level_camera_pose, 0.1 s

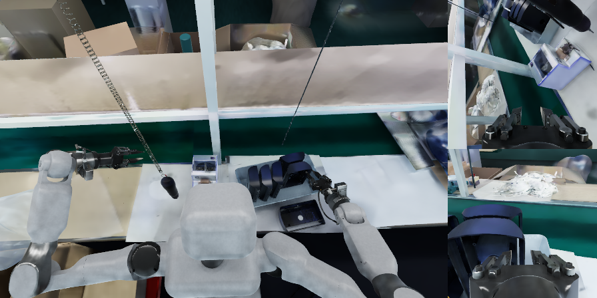R 398 1016 483, -19 50 84, 97 0 22, 32. L -375 847 491, 70 57 43, -31 79 -53, 31. Camera 1183, -2 85 52, 100 2 0
R600754371481550584597500522032 L406712373570557543469579447031

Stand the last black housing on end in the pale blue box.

R601752363479551583597499525031 L406712373570557543469579446030
